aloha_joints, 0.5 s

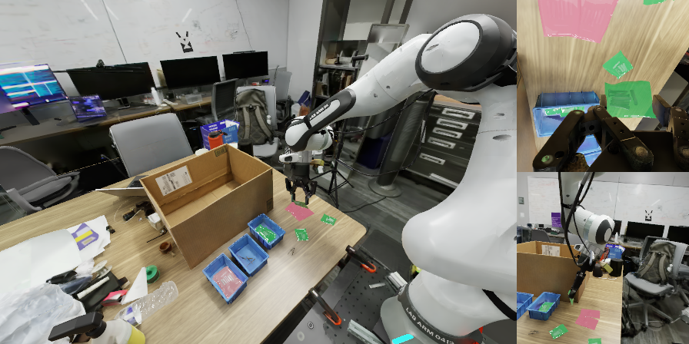R joints -56 30 42 -120 -8 120 -109, 465 -79 151, -33 29 -90, -93 -23 27, 55. Camera 99 395 738, 65 -47 -59, -62 -79 -5
[-0.976, 0.516, 0.735, -2.097, -0.143, 2.088, -1.906, 0.68]

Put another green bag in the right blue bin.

[-1.204, 0.992, 0.805, -1.830, 0.229, 1.805, -2.300, 0.21]
